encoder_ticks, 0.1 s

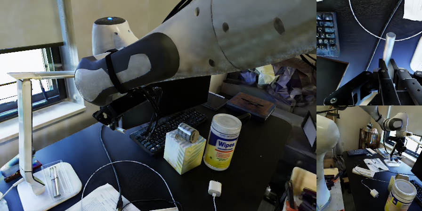R joints 67 47 -63 -102 39 130 0, 672 134 219, 17 -15 -97, 13 98 -13, 10. Camera 235 516 616, 50 -72 -48, -80 -60 7
2811,2579,1333,891,2493,3524,2044,10

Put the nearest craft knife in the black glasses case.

2827,2407,1270,754,2440,3463,1844,0
